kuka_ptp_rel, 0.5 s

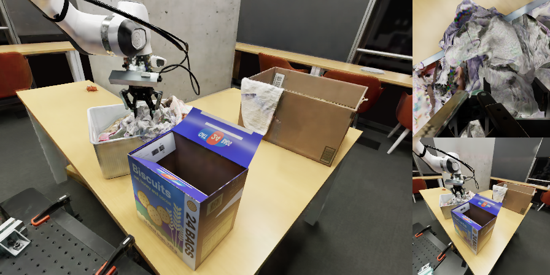R joints -10 30 23 -100 -15 128 -12, 655 118 198, 1 0 -100, -52 85 -1, 51. Camera 170 -432 549, 74 44 -52, 54 -84 6

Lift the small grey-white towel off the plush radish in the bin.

PTP_REL {A1 -0.33, A2 -1.68, A3 0.52, A4 0.20, A5 0.77, A6 -1.76, A7 -0.41}
GRIP(9.8)
